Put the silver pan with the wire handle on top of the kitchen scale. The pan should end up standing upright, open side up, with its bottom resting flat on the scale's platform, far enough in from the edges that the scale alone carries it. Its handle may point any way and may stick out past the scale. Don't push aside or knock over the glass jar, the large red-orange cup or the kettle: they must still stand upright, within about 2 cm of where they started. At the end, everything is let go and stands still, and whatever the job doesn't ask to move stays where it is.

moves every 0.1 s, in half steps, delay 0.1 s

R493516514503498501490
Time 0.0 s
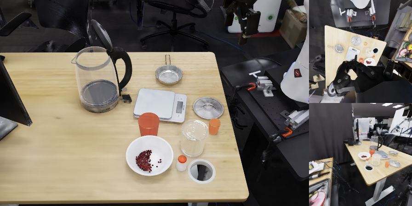C546 R556618428500600500525500403089e670538465

R487534530504496500490
R473568558511488504483
R462594582514480507491
R456616600519474509483
R456626609524468509491
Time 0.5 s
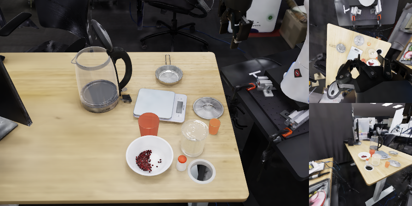C546 R553627436499600505530506405069e667537465

R456632609527464512483
R457632606528462514491
R459634601528460514483
R461634600526458515491
R459636596524460516483
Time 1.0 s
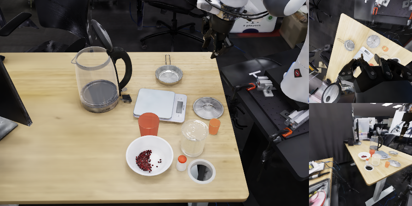C546 R545652455488597522547525416045e657535461

R459640592522460516491
R458642584520466515490
R458646573515472513500
R457638556509478511500e296530533
R449630548507482510500e301542544
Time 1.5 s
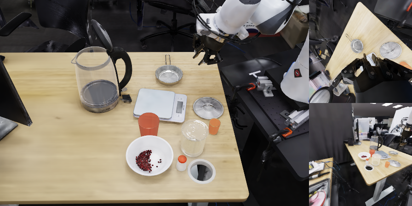C546 R540674472472590533561543433029e635534458

R447614539501488508500e324546542
R448600531497494503500e349548538
R458572518
R466542508
R474516500
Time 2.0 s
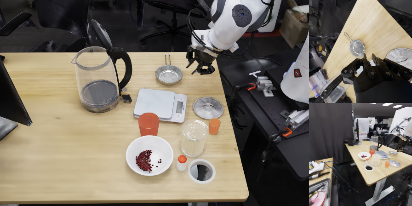C546 R536691479468589533564546439029e612539463

R480500500
R487494499
R489494500
R492496501
R495498502
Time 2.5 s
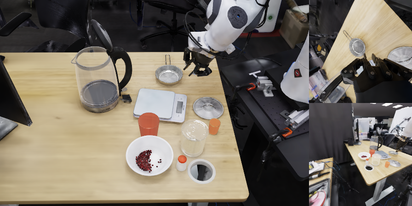C546 R533692478468589532564546438029e609540463

hold
hold
hold
hold
hold
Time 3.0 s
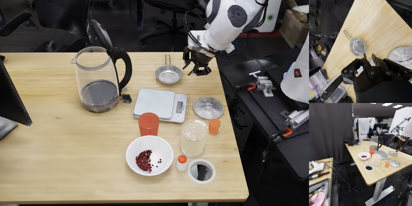C546 R533692479467589532564546438029e609540464

hold
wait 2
R495516509
R489532516
R483550525
R477564527
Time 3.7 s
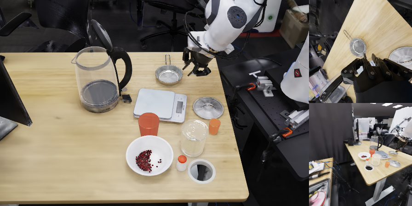C546 R532694480467589532564546438029e606541464

R474568526
R473566523
R474560520
R476554519
R478546519
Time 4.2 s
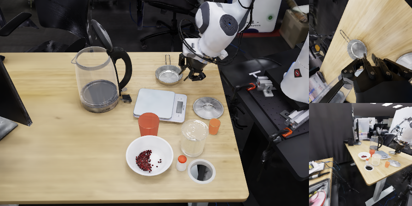C546 R529704484468590531564545437029e596548469

R479540518
R480534515
R482528514
R488518512
R491510510
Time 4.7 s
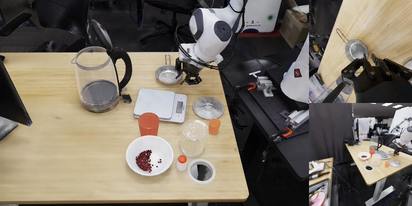C546 R527711486468590530564544437029e590553471

R492502508
R494498507
R496498506505500502471
R498498505505500502471
R502498504503500501475
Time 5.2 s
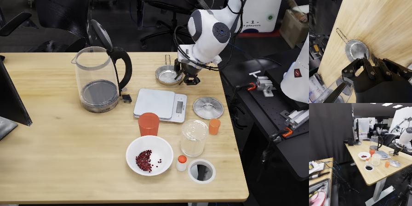C546 R525712487467589531564545437021e588554472

R503498501503500501485
R504500500502500499495
R504500500
R504498500
R504498500
R504498500
R504498500
R504498500
R504498500
R504498500
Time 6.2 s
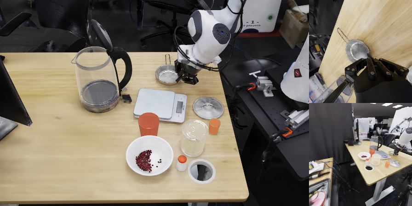C546 R525712487467589532564546438003e588554472

R504498500
R504498500
hold
hold
hold
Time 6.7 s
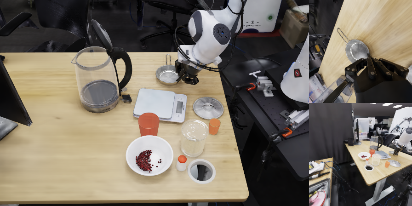C546 R526712487467589532563546438003e588554471

hold
R497482497
R495464493
R489434474
R481410456
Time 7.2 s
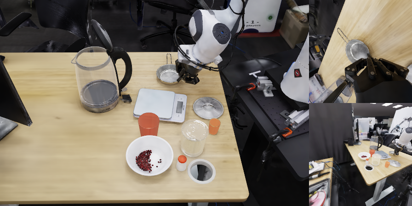C546 R526711487469589533564546438003e590553470

R478408449
R480416450498496505497
R489444465
R497466484
R498484496
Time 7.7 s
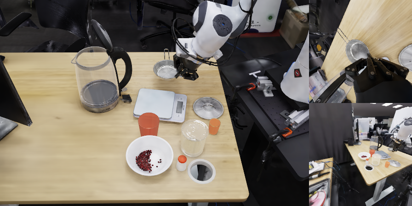C546 R523699479467589533564546438003e598546465

R498492501
R493494499
R490494498
R490492498
R490494498
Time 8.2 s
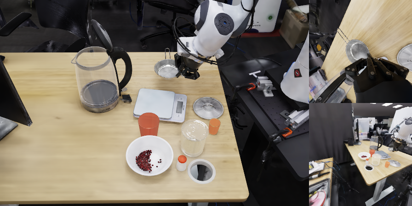C546 R524698479467589533564546438003e599545464

R491496500
R494498501
R496500502
hold
hold
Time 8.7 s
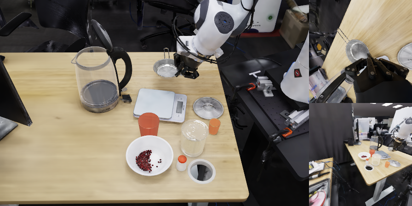C546 R523697479467589532564546438003e600545464

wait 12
R494486481
R487468464
R473462422
R462456388
R460464369
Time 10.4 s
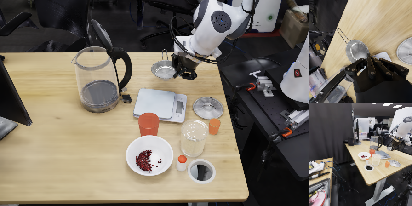C546 R520695472468590530564544437003e600545463

R461474366507500501497
R466490382509500500497
R468504396509502500497
R475532428506502499497
R479558452505504498497
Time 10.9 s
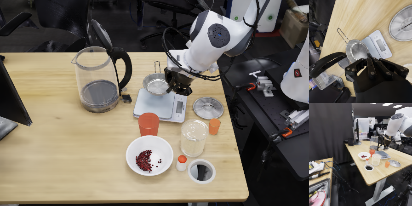C546 R513691447466589530565545439003e599545455

R487572480504506498497
R490576493504506500497
R491566500505506502497
R493554503505506502497
R491532504504506505497
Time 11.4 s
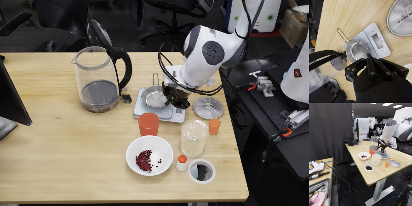C546 R512702442468590529566543439003e591551453

R491516504505504507497
R492506506507504506497
R496504506506504504497
R498504505506504504497
R498504505506504504497
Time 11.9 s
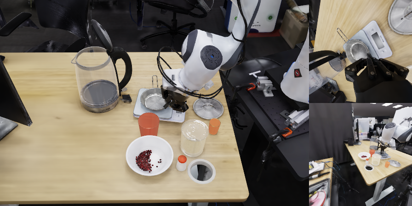C546 R511705442468590530565544438003e588553453

R500504504503504503497
R500502504
R500502504
R500500504
hold
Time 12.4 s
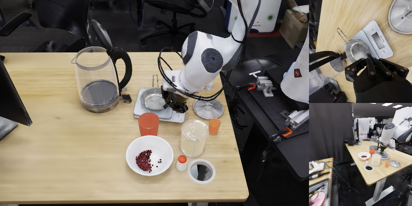C546 R511705443467589532564546438003e588554452

hold
hold
hold
R503500501500500500514
R502500499500500500514
R502500499500500500513
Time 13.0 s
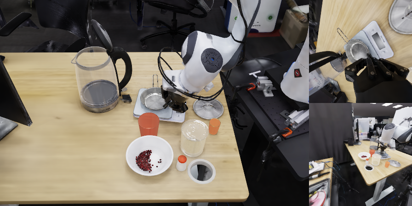C546 R511705443467589532563546438009e588554452

hold
hold
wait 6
R508478492500498500506
R515456485500498500506
R524422476500498500516
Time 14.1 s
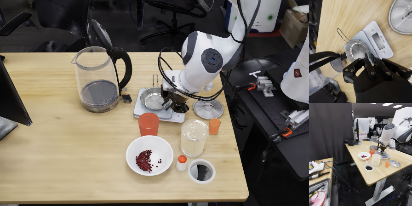C546 R510705443467589532563546438021e589553452

R535392476502500499511
R538390483504500498510
R538398492
R537432504503498497540
R531460511502498495540
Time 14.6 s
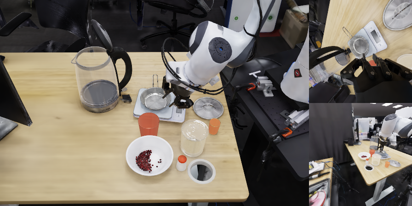C546 R512691437465588532562547437037e598546451

R525482513502498495540
R520492511501498493540
R515496509502498495531
R512494508500498496522
R510492507501498497512
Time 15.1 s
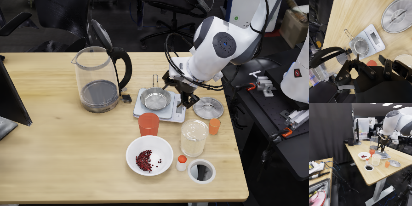C546 R515688438466588532563547438082e603543451

R508492503
R504494500
hold
hold
hold
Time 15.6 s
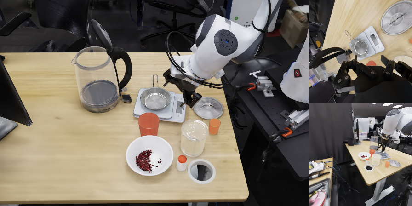C546 R516687438467589532564546438089e604542451

hold
hold
hold
hold
hold
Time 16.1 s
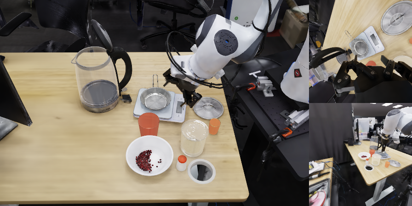C546 R516687438467589532564546439089e604542451

hold
hold
hold
hold
hold
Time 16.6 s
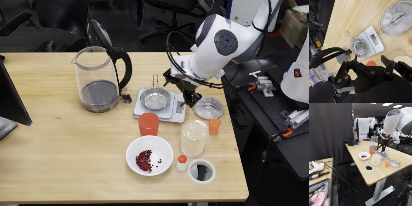C546 R516687438467589532564546439089e604542451

hold
hold
hold
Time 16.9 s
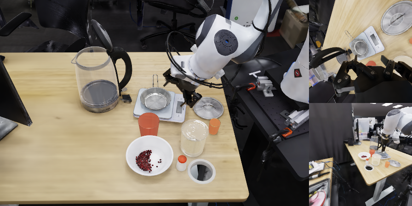C546 R516687438467589532564546439089e604542451

hold
hold
hold
hold
hold
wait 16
done
